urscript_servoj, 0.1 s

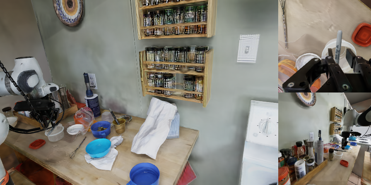R joints 22 -12 13 -162 4 156 -1, 326 221 111, 8 5 -100, -53 85 0, 32. Camera -64 -601 547, 77 53 -36, 54 -84 -8
servoj([0.3827, -0.2131, 0.2337, -2.8242, 0.0727, 2.7290, -0.0184])
rq_move(162)

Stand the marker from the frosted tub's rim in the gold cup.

servoj([0.3664, -0.1252, 0.2495, -2.8067, 0.0355, 2.7870, 0.0207])
